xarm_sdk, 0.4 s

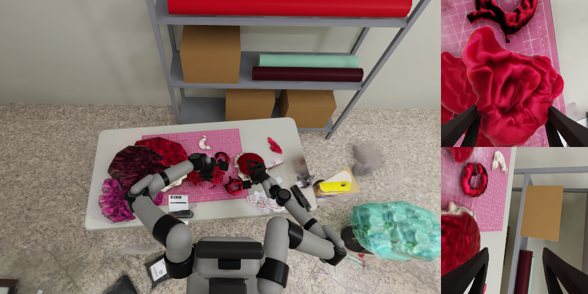R 467 -116 157, 76 57 -31, 28 14 95, 53. L 425 79 111, -15 -20 -97, -98 12 12, 60. Camera -91 24 1344, 49 1 -87, 2 -100 0
right.set_servo_cartesian([466.5, -115.9, 157.0, 108.2, -3.0, 125.6])
right.set_gripper_position(501)
left.set_servo_cartesian([425.1, 79.3, 110.8, 172.7, -12.4, -95.5])
left.set_gripper_position(569)

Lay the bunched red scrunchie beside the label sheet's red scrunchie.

right.set_servo_cartesian([431.5, -79.2, 165.9, 103.6, -1.5, 133.8])
right.set_gripper_position(508)
left.set_servo_cartesian([450.2, 38.7, 152.2, 172.5, -14.6, -102.2])
left.set_gripper_position(506)
